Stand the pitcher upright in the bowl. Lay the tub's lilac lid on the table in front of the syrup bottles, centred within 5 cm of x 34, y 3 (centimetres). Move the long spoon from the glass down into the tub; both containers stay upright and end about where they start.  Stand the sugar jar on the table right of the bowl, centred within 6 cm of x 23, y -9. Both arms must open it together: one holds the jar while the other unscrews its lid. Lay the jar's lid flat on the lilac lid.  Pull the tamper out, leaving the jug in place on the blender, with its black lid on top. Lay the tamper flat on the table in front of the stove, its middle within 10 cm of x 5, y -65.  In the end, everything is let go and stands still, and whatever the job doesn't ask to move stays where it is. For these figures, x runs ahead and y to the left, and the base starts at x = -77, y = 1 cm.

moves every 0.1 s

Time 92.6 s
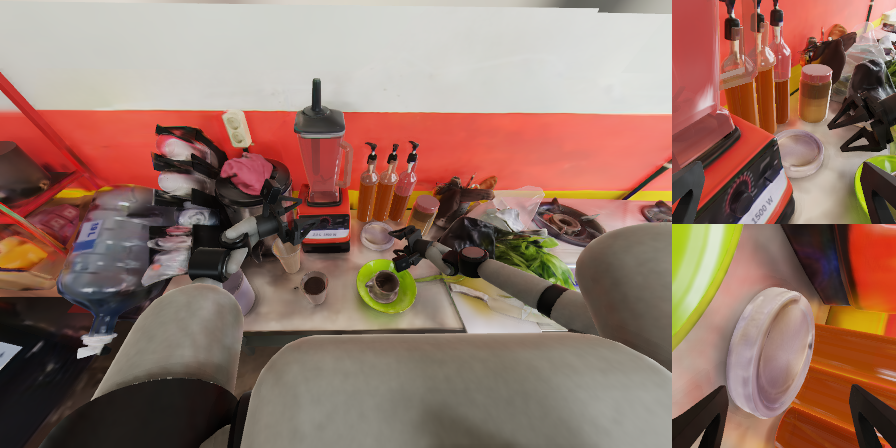C546 R547640370440549563469413538071e606577270 L482595357581512557557500418089e441606240

R503453500497504508500
R497460502495505513500
R495462505495506515500
R494463507495507516500
R494461507495507516500
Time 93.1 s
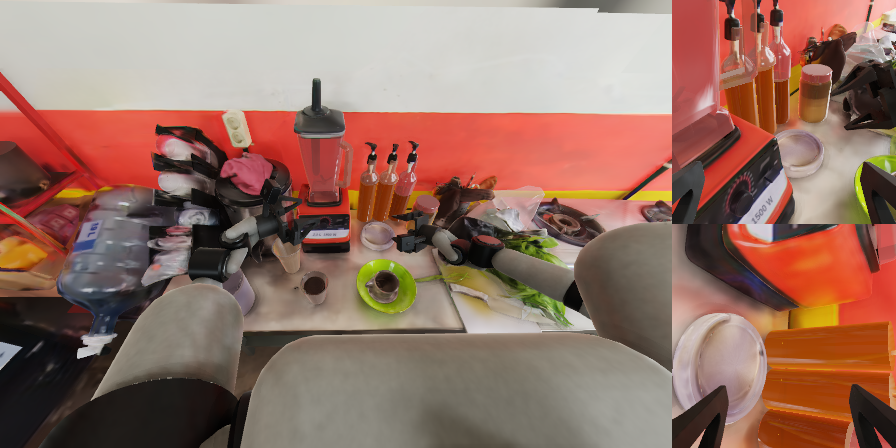C546 R544623370435540565496413550071e611570268 L482595357581512557557500418089e441606240

R494462507495507516500
R494462507495507516500
R493462507495506516500
R493461506495506516500
R493460507495507516500
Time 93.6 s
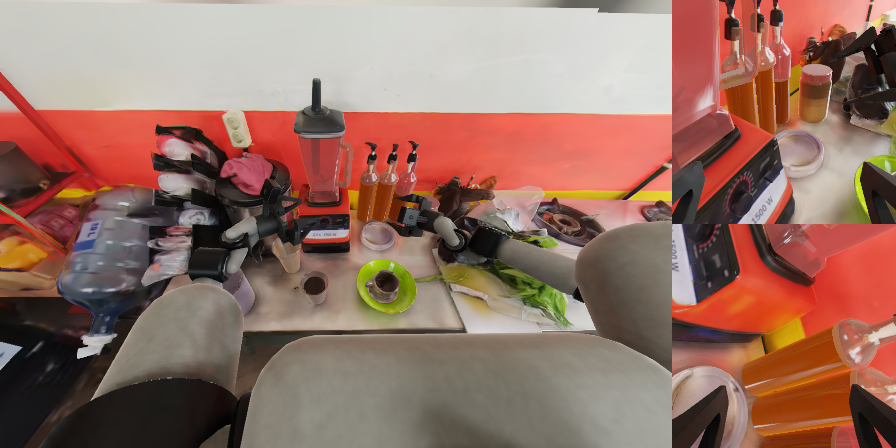C546 R540608372432529568524422558071e613566268 L482595357581512557557500418089e441606240

R493460507495507516500
R493460507495507517500
R493461506495507517500
R491463506495507516500
R490464507495507516500e498503502
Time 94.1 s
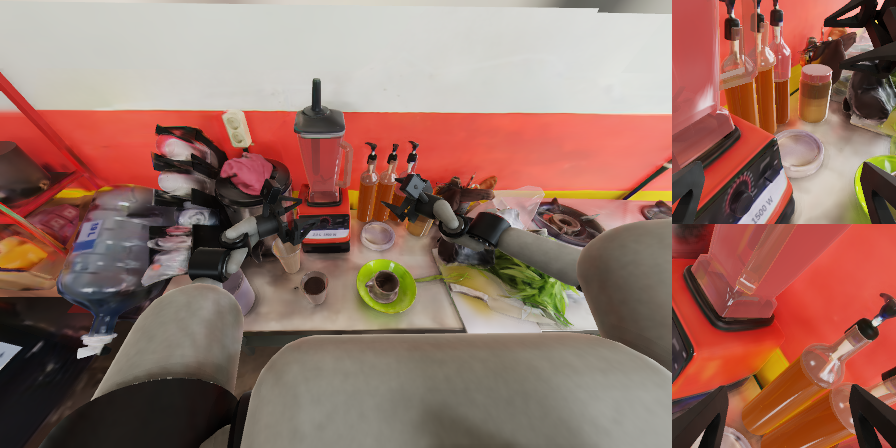C546 R536590375434517573554443562071e613564268 L482595357581512557557500418089e441606240

R488463508495507517500e496507504
R485464507495507518500
R482468506494506518500
R480464508495506517500
R472455511497503515500
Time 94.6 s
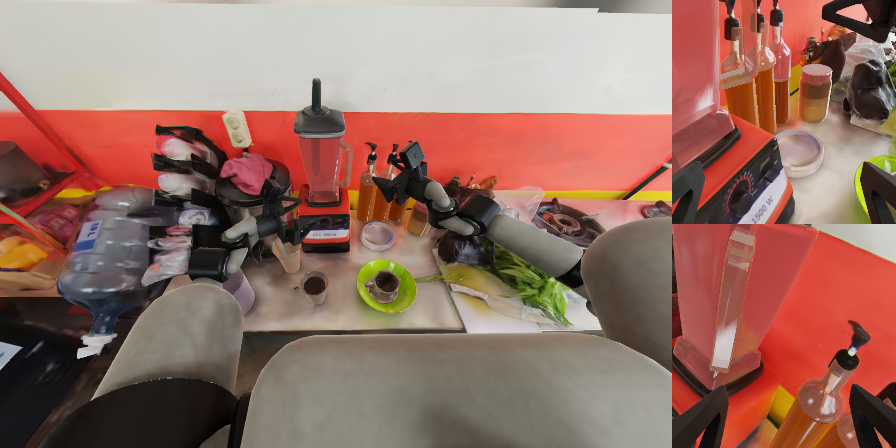C546 R530577378440508579573466559071e610568271 L482595357581512557557500418089e441606240

R465449513498501513500
R459448516498500513500
R455452516497499513500
R454458517497499512500e456518535
R453456516498499512500e450518534
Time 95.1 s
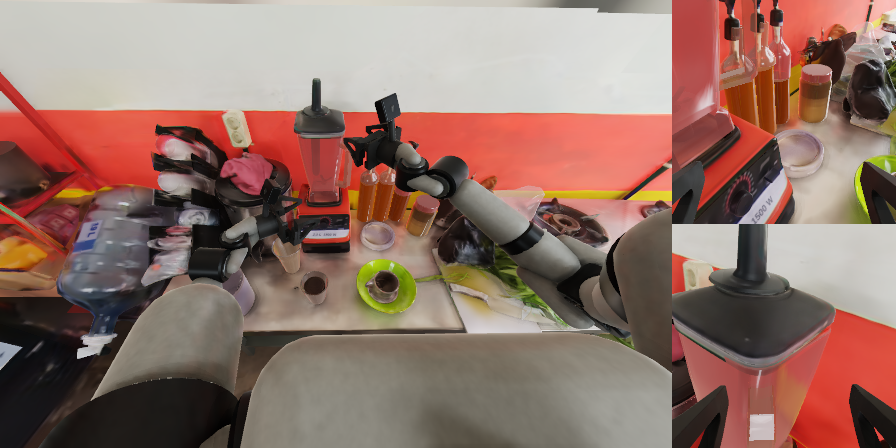C546 R508556387439500579579489561071e594575287 L482595357581512557557500418089e441606240

R453455516498500513500
R456454517498501513500
R471468508499499508500
R485486499500498503500e483503507
R498498499e493505500
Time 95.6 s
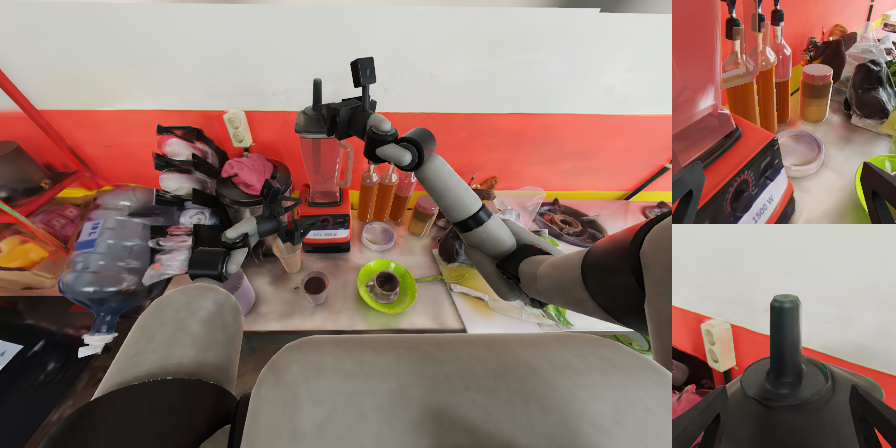C546 R495542392440493579580500561071e578577298 L482595357581512557557500418089e441606240

hold
R499497499
R499496499
R500496500
R500497499
R500498500
